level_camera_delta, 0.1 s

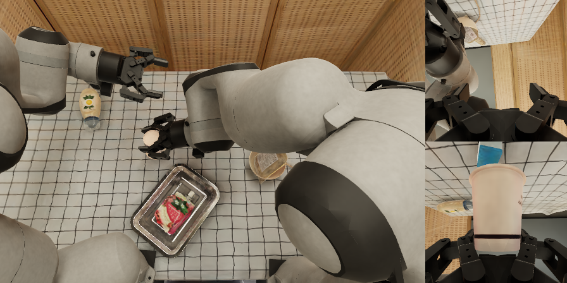R -190 735 308, -90 44 4, -5 -2 -100, 48. L -126 604 425, 97 25 -8, 10 -8 99, 85. Camera 866, 1 93 38, 100 -1 0

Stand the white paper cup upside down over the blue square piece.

R492510510502502500499 L500500500500500500501
